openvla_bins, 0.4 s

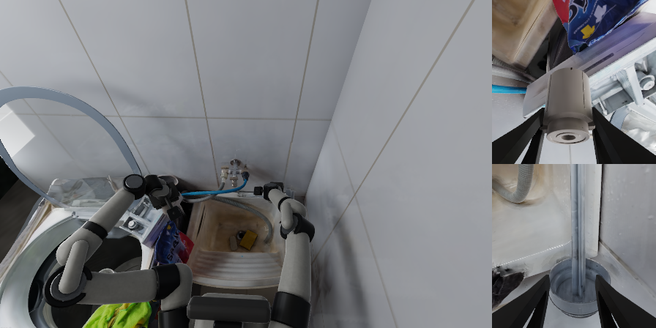R 165 169 1199, 23 35 91, 12 -94 33, 45. L -324 159 928, -19 53 83, -81 39 -43, 43. Camera 1108, -1 -66 -75

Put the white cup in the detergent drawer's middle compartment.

128 129 129 128 128 129 130 89 122 131 146 164 163 91
